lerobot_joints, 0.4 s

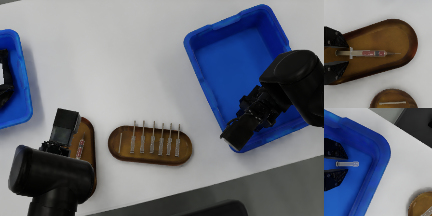R joints -67 -34 127 -68 -4 3 35, 355 -253 19, -7 4 -100, 83 56 -4, 18. L joints -15 6 -24 -77 -23 81 -34, 339 195 18, 0 0 -100, -46 -89 0, 26. Camera 255 -4 1021, 18 -5 -98, -25 -97 0
{"right_j1.pos": -66.8, "right_j2.pos": -34.3, "right_j3.pos": 126.8, "right_j4.pos": -68.0, "right_j5.pos": -4.3, "right_j6.pos": 3.3, "right_j7.pos": 34.6, "right_grip.pos": 18, "left_j1.pos": -15.0, "left_j2.pos": 6.3, "left_j3.pos": -24.4, "left_j4.pos": -76.8, "left_j5.pos": -23.3, "left_j6.pos": 81.2, "left_j7.pos": -33.9, "left_grip.pos": 25}

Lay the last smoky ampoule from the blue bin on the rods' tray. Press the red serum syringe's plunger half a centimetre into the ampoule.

{"right_j1.pos": -66.8, "right_j2.pos": -34.3, "right_j3.pos": 126.8, "right_j4.pos": -68.0, "right_j5.pos": -4.3, "right_j6.pos": 3.3, "right_j7.pos": 34.6, "right_grip.pos": 0, "left_j1.pos": -15.1, "left_j2.pos": 6.5, "left_j3.pos": -24.2, "left_j4.pos": -77.0, "left_j5.pos": -22.2, "left_j6.pos": 81.4, "left_j7.pos": -32.9, "left_grip.pos": 0}
